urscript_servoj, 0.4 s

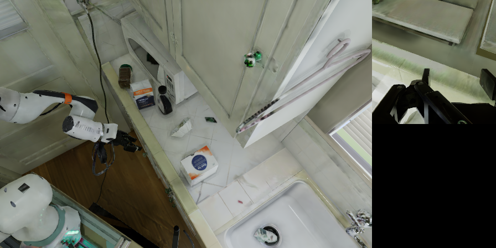R joints 71 71 -35 -120 143 191 -71, 438 -14 -1, 37 -55 -75, 42 82 -39, 65. Camera 182 -440 1084, 39 23 -89, 50 -87 0
servoj([1.2358, 1.2383, -0.6157, -2.0894, 2.4978, 3.3292, -1.2315])
rq_move(58)

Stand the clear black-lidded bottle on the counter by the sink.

servoj([1.3791, 1.0986, -0.9228, -2.2557, 2.4566, 3.0570, -1.2685])
rq_move(52)
